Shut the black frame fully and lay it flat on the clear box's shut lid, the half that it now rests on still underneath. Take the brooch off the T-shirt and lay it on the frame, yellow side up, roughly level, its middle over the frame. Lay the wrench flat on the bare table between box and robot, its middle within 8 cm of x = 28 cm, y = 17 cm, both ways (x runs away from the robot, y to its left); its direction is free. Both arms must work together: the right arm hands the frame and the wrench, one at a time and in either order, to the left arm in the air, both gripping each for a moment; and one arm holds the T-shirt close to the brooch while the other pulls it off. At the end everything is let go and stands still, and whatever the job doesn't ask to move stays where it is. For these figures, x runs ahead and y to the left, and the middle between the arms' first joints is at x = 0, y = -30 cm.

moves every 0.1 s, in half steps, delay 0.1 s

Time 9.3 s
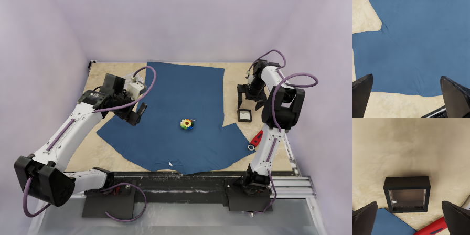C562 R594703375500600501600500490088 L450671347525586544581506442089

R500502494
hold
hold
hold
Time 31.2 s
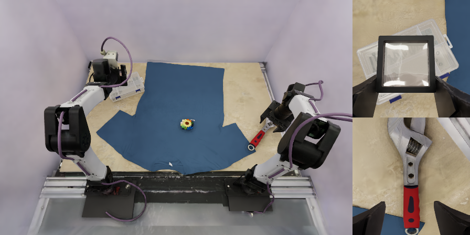C562 R613698345515598516573500431066 L425677404500552586600501499068

R502496501
R502496501
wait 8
R504506506 L499520510
R510518508 L497540520
R513530511 L495564532
R514540514 L494572540503498499490
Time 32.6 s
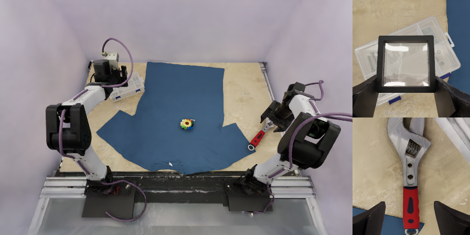C562 R614698345516597516573499431066 L425681405500554584600501499068

R512538515 L494556540507498498490
R507538511 L493540538511498500490
R504540506 L492524533513498498490
R500540500 L492514529513498498490
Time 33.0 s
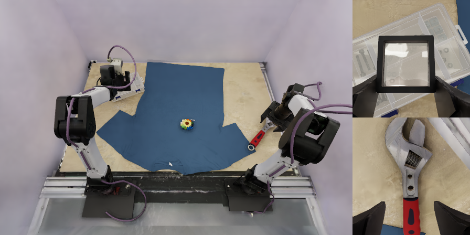C562 R616702348516597517572500431066 L425694409500557582600501499068

R496546492 L492512523511498500490
R494550487 L492510516511498500490
R493550485495496502500 L492508512509498499490
R494542487495496502500 L493504508509498499490
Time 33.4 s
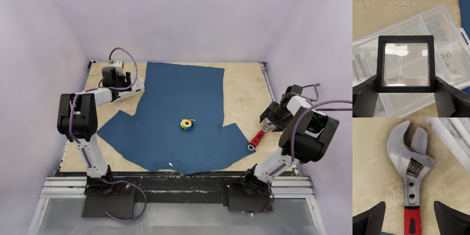C562 R616705349517597518572500431066 L425697411500555584600501499068

R494538487 L492506504506498500490
R494538487 L493512502
R493542485 L492518499
R490538481 L492518497
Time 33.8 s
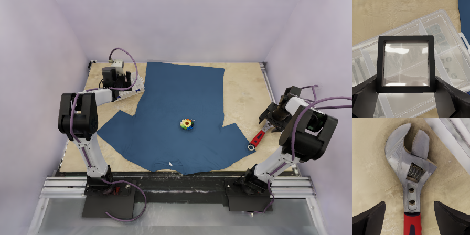C562 R617707350517597518573500431066 L425697413500553585600501499068

R492536482 L493518495
R491534484 L492516493
R491532484 L492514493
R490530481495498502500 L493516491
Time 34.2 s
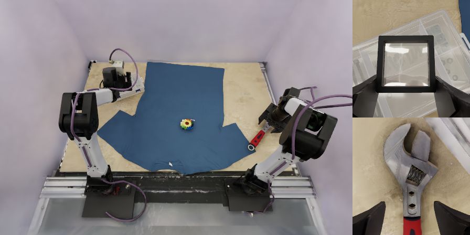C562 R617709350517597518573500431066 L425698413500552585600501500068

R490526481495498502500 L493516491
R490524481495498502500 L493518489
R491522484495498502500 L493518489
R489522483494498504500 L493516491
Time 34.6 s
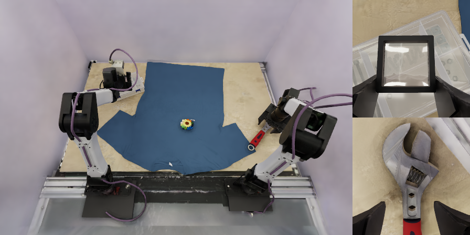C562 R617710349517597518573500431066 L425699413500552586600501500068

R491518484495498502500 L493508495
R495514490 L495506496
R497506497 L498506495
R498504499 L499506496
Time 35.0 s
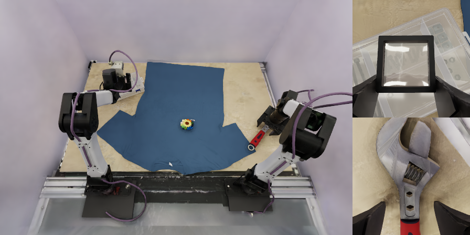C562 R616713347516597517573499432066 L424699413500551586600500500068

L499506496
L499506496
L499506496
L499506496
L499506496
L499506496
L499506496
L499506496
L499506496
L499506496
L501506496
L499506496
L501506496
L501504496
L501504496
R498504499499500502460 L501504496498500499521
R498504499499500502460 L501504498498500499521
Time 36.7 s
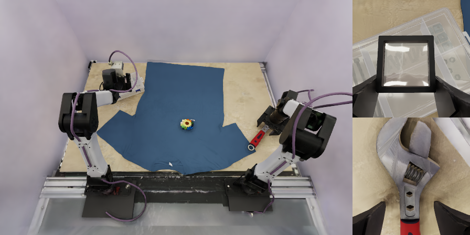C562 R616713347516597517573499432060 L424699413500551586600500500068

R499504497499500502460 L501504498498500499520
R497504497499500502472 L503504497
R495504496499500502476 L503504497
R495504496499500502478 L503504497
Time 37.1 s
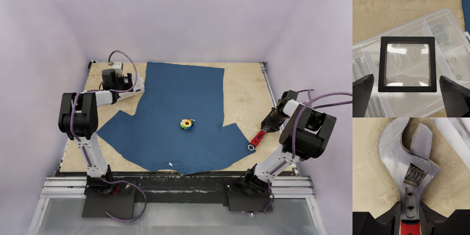C562 R616712348517597517573499432023 L424699413500551586600500500088

R495504496499500502478 L503504497
R495504496499500502478 L503504497
R495504496 L503504497
R495504496 L503504497
R495504496 L503504497
R495504496 L501504498
R495504496 L501504498
R495504496 L499504497
R495504496 L501504498
R495504496 L501504498
R495504496 L501504498
R495504496 L499504497
R495504496 L499504497
R495504496
R495504496 L501504498
R495504496
R495504496 L501504498
R495504496
R495504496
R497504497
R495504496
R495504496
R495504496
R495504496
R495504496
R495494496 L499488496
R495484496 L500474494
R486454497 L500448487
R475422498 L501424485
R451396500 L500406477
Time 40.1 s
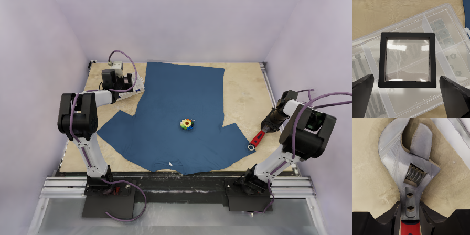C562 R616712347516597516573499432023 L424699410500555584600500500088

R434372506 L500384477513500500500
R417380519508498496490 L499374478521500501500
R409402523510500497490 L500366483530500500500
R411430513507502498490 L501368492532500501500
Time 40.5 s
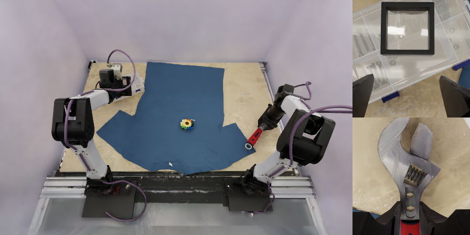C562 R606702347515598515576498435023 L424697400500564577600500500088

R412446509504504499490 L503374491534502499500
R412450509505506498490 L508378490534502499500
R413450511508506496490 L508380488534502499500
R409450512510506497490 L517380489536504500474
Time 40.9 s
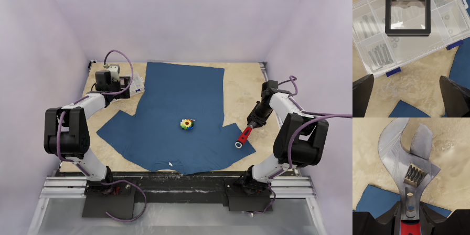C562 R594700348514598513578497438023 L424691393500564577600500500088

R409450510509506499490 L527382489539508499474
R413450511511506500490 L537388486539510499480
R411448513511506500490 L550396486539512499500
R411446517511506498490 L557398489539514497500
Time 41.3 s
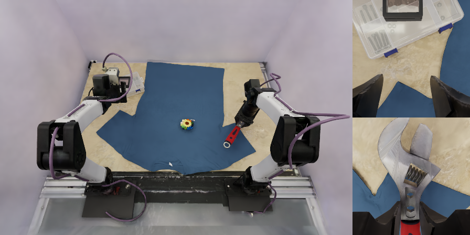C562 R577699348514598513581497441023 L427686383502563578600500498062

R410444521513508498490 L560402492540516495500
R409446523511508500490 L561406490540516495500
R408454520508508501490 L563406491541516493500
R411460517506506500490 L565406491541516493500
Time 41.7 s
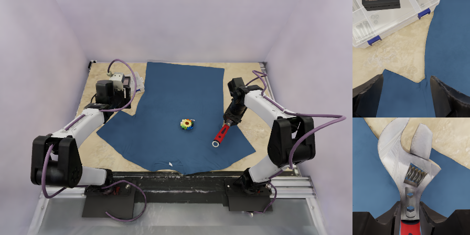C562 R563696350514598516582498443023 L435684374508561579599500490062

R408462514506506500490 L567406492541516491500
R409458512506506500490 L567406492541514491500
R410456514506506500490 L565408489539514491500
R407456516506506500490 L565408489540512489500
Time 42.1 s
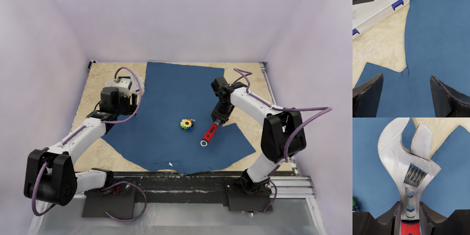C562 R551696350514598516583497445023 L443683367516559579598499481062

R406458513506506500490 L564410489540512489500
R409458510506504500490 L562412488538510488500
R408456507506504500490 L564412487538510488500
R408454507506504500490 L564412487537510486500
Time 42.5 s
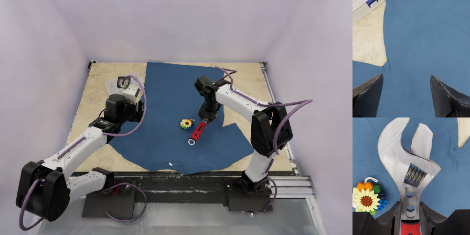C562 R536695352514598517585497447023 L453681359525556579596499471062

R410454508506504500490 L562414486537510486500
R408456507506504502490 L563414484535508485500
R409456506504504501490 L563414484536508483500
R413454505504504501490 L565414485536508483500
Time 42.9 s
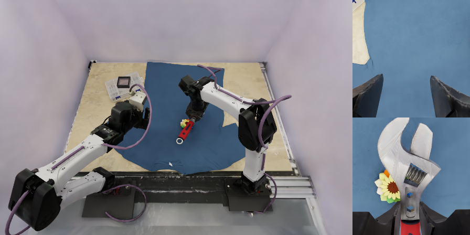C562 R520694354513597518586498449023 L463679350533553578592501461062

R416454502504502499490 L567414479535508481500
R422454498 L573414475535508479500
R440454495 L564414482533506478500
R453454496503504499490 L567422484532504475500
